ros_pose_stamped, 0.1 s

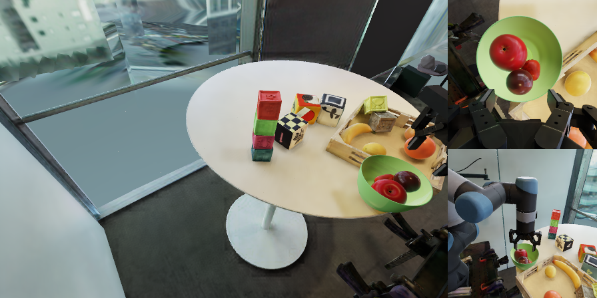R 344 -83 150, 0 0 -100, 88 -48 0, 70. Camera 334 467 507, 57 -39 -72, -57 -82 0
pose: {position: {x: 0.3436, y: -0.0829, z: 0.1497}, orientation: {x: -0.861, y: -0.509, z: 0.000, w: 0.003}}
gripper: {position: 0.0696}

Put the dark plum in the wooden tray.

pose: {position: {x: 0.3413, y: -0.0800, z: 0.1403}, orientation: {x: -0.861, y: -0.509, z: 0.003, w: -0.011}}
gripper: {position: 0.0616}
